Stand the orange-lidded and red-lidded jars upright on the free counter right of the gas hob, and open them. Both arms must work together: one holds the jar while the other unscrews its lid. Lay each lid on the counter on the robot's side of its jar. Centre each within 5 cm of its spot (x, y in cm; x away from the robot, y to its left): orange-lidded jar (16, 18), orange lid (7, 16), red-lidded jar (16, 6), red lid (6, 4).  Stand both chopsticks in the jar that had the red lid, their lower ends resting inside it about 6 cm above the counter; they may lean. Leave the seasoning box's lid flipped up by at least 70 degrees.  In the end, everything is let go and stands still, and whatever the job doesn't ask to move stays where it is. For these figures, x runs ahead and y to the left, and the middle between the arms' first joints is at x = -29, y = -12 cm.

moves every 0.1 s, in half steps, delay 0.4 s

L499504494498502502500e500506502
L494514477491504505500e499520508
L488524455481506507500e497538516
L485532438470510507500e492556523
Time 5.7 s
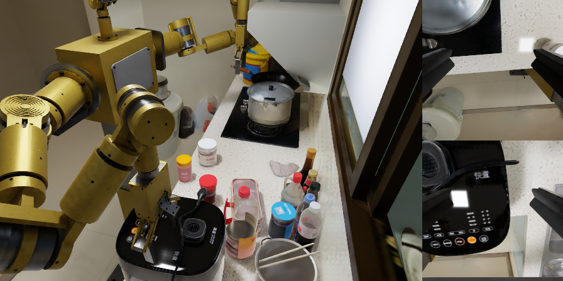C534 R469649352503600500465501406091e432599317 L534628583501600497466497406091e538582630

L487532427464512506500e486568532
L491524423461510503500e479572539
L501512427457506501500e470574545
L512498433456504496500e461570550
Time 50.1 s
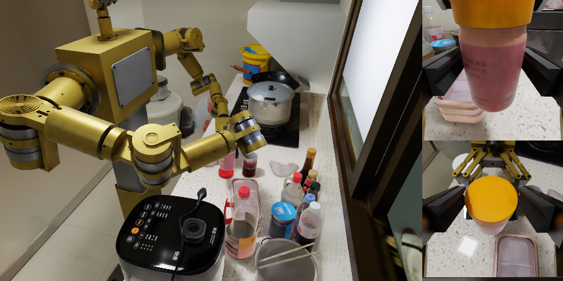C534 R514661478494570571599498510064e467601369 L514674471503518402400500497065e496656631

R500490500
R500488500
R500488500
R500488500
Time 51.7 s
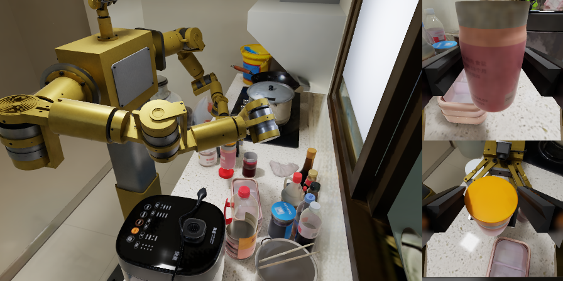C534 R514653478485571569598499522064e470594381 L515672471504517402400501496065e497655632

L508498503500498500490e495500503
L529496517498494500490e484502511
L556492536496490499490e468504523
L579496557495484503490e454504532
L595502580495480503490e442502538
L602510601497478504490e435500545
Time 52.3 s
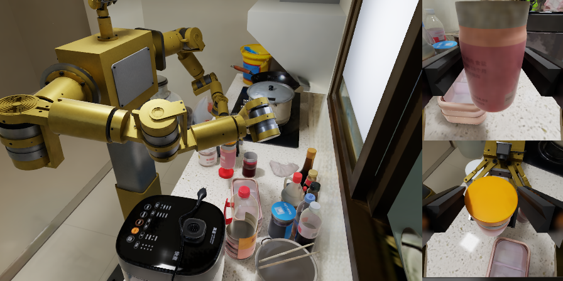C534 R514652478485571569598499522064e470593381 L516671472505517402400501495065e496655633

L603520618502476502490e431496545
L595528629504476501490e429492544
L582530630504476501490e434488541
L564530619504480501490e443486535
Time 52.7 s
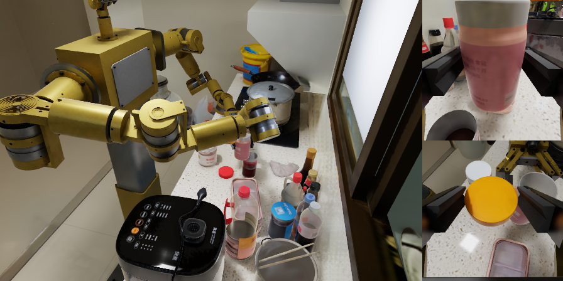C534 R514652478485571569597499522064e470593381 L534670486516513402401500484065e487656639

L544526595506486501490e457488525
L526518559504490501490e473492515
L510506524e489496506
L499502504
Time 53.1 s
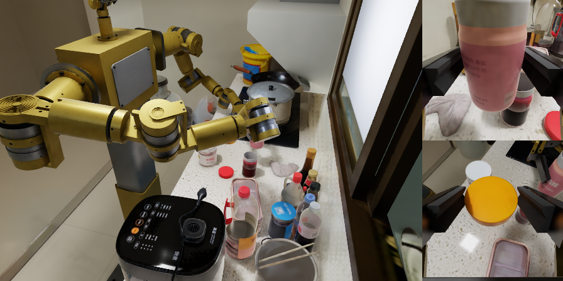C534 R514652478485571569597499522064e470593381 L553675512532515407405500467065e474654648

hold
hold
hold
hold
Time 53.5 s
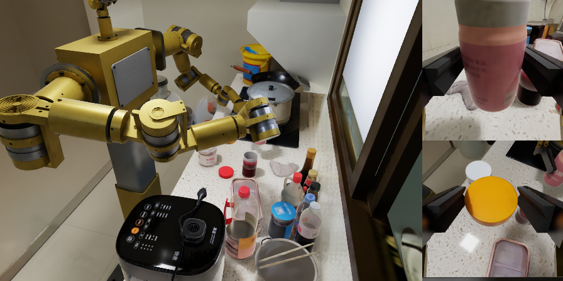C534 R514652478485571569597499522064e470593381 L558678522538518409407501462065e468652651

L500514500
L500524500
L502528500
L502528500
L502526500
L502526500
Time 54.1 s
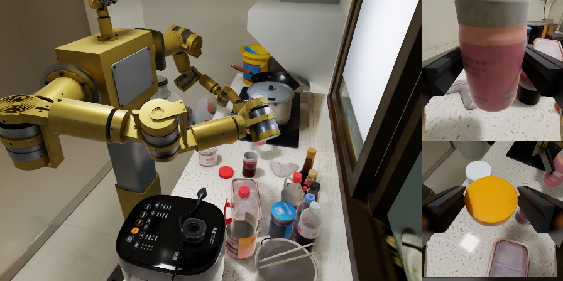C534 R514652478485571569597499522064e470593381 L557680522537518409407501462065e468653650

L500526500
L500526500
L502526500
L502528500
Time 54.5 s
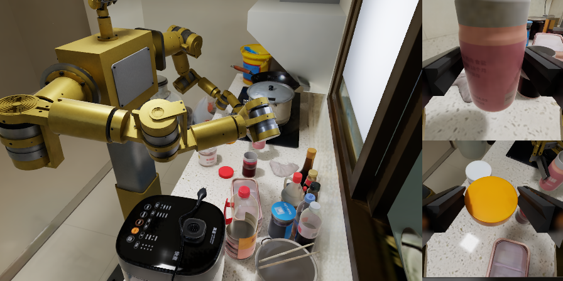C534 R514652478485571569597499522064e470593381 L557686522537518409407501462065e466656647

L502526498
L502524498
L500524500
L500526500
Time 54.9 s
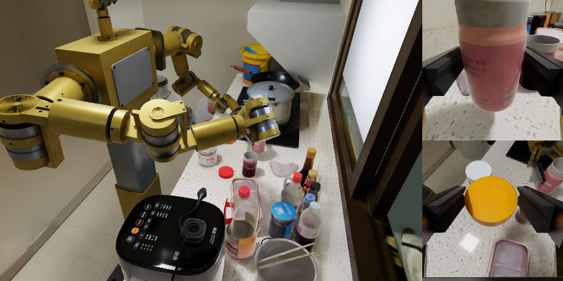C534 R514652478485571569597499522064e470593381 L557692523537518409407501462065e465658644

L502528498
L502528498
L500528500
L500526500
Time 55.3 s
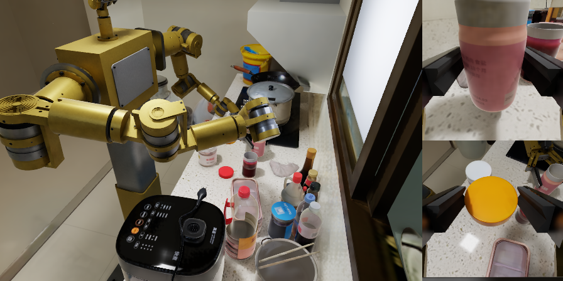C534 R514652478485571569597499522064e470593381 L557697522537518409407501462065e464660641

L502518498
L502512498
L502506500500500500527
L500500500500500500527
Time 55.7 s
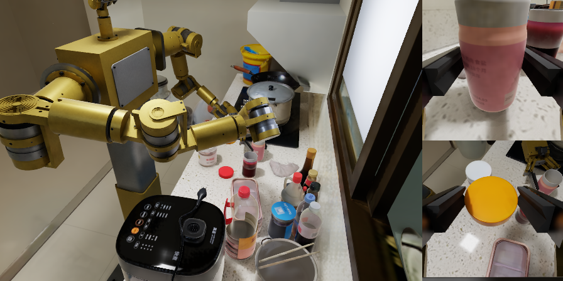C534 R514652478485571569597499522064e470593381 L557703522537518409407501462065e464662638

L500500500500500500523
L500500500500500500507
hold
hold
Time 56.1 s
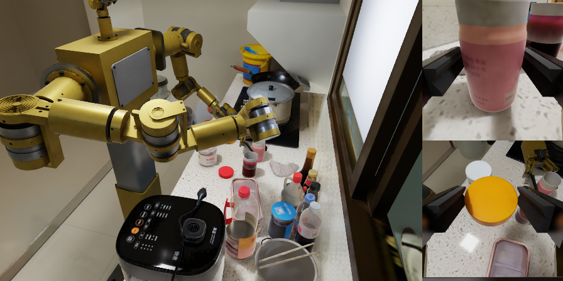C534 R514652478485571569597499522064e470593381 L557705522537517409407500462075e464663636

hold
L489476527
L478452553
L475446561
L476442557
L476440555502500500465
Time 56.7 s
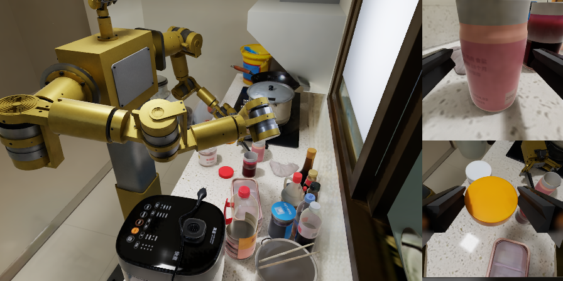C534 R514652478485571569597499522064e470593381 L557704523537517409407500462089e464662637

L476440555502500500465
L476438555502502500460
L476438555502502500460
L486468532502500500460
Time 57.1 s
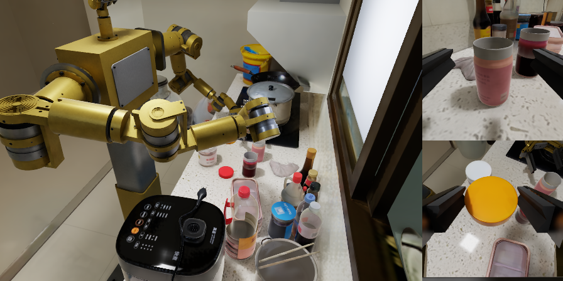C534 R514652478485571569597499522064e470593381 L552691534538517409407501462084e458654649

L494496509502500500471
L498500500500500500490
hold
hold
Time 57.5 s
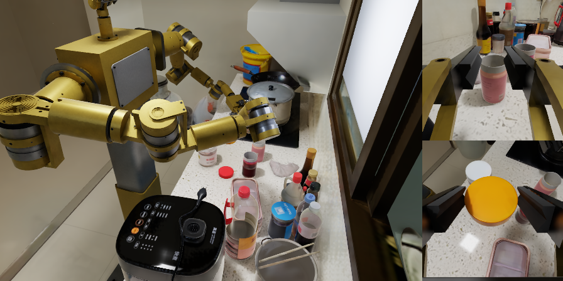C534 R514652478485571569597499522064e470593381 L548678545537517409407501462019e454644660

R500504502e500504500
R499520508498504502490e499512506
R499542518493508503490e500522512
R497562526489508504490e498530522
R496574536487512504490e497538530
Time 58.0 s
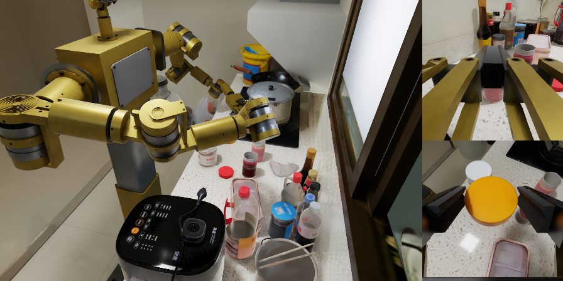C534 R514652478485571569597499522064e470594381 L548678546537518409407501462000e453643661

R496580548489516502490e495546530
R495584552490516500490e492552535
R496584558490518500490e488556543
R498576569494520499490e483560548
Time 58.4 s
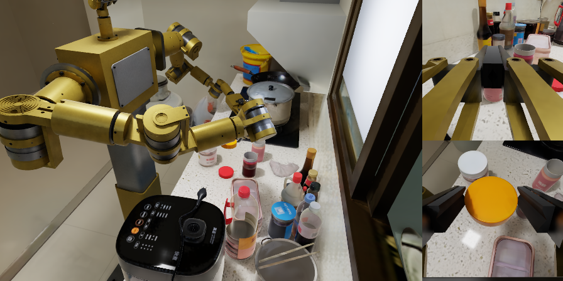C534 R515662482489575565599502515064e470598384 L548678546537518409407501462000e453643661

R503566576496522497490e479562547
R506552582501526494490e475562548
R509536587507526493490e470562543
R512524583510526492490e468558545
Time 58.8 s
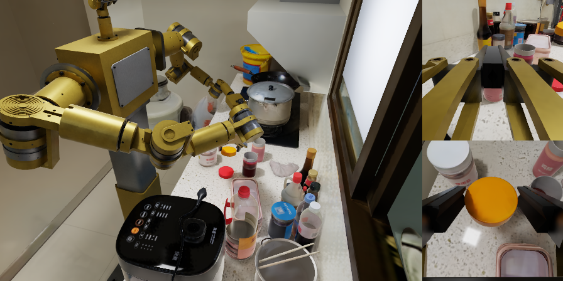C534 R517680492499581559600502499064e468609391 L548678546537518409407501462000e453643661

R516508582514528492490e466554545
R516494580516526493490e464548544
R520484571518526493490e464544542
R521474563519524493490e465538536
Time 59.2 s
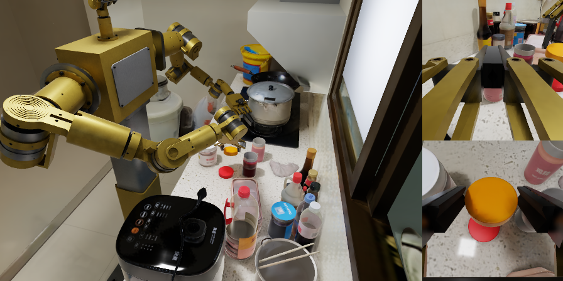C534 R521689508516579559597497477064e462621401 L548678546537518409407501462000e453643661

R519470552519524495490e468532533
R517470542517520497490e470526529
R513474531513514496490e475520524
R508478522511512498490e481516515
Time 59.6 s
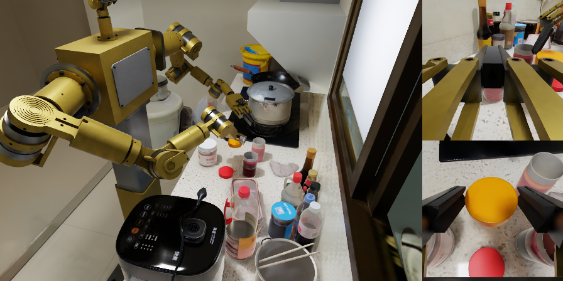C534 R527687523534570562590495456064e455631410 L548678546537518409407501462000e453643661

R504488513506506499490e488510508
R501496504e495504503
hold
hold
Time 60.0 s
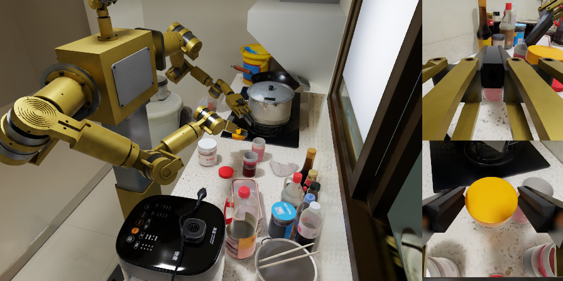C534 R532681530546562564582498443064e450636415 L548678546537518409407501462000e453643661

hold
hold
R498512502
R498524502
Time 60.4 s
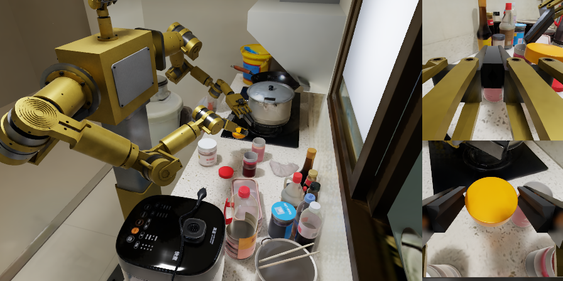C534 R532680531547560565581499442064e449637416 L548678546537518409407501462000e453643661

R498530500
R498530500
R498530500e504502491
R496530499e504500489
R499524496
R500518498
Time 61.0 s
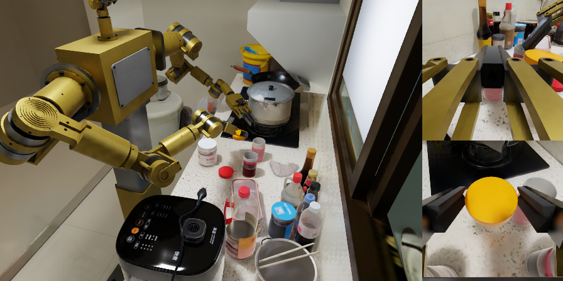C534 R533684532547560565581498442064e448638416 L548678546537518409407501462000e453643661

R500526500
R498530500
R498530500
R498528500e503498496
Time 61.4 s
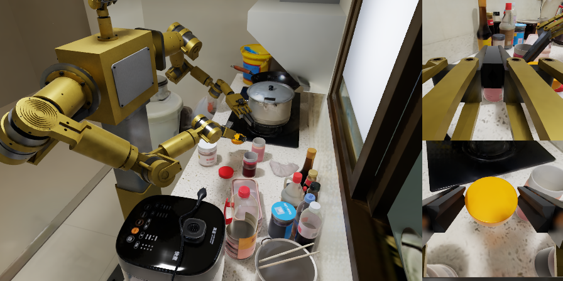C534 R531689532547560565581499442064e447639416 L548678546537518409407501462000e453643661

R498528500e503498494
R502528498
R500528498
R498528500
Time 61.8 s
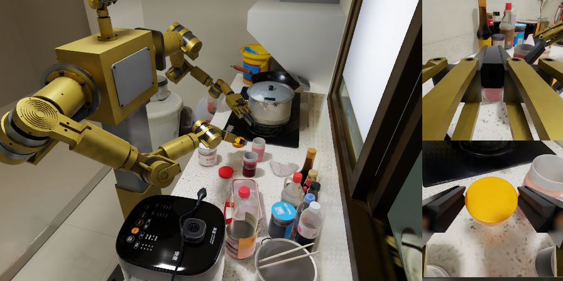C534 R532695532547560565581499442064e447639416 L548678546537518409407501462000e453643661

R498526500
R498526500
R500528500
R498530502
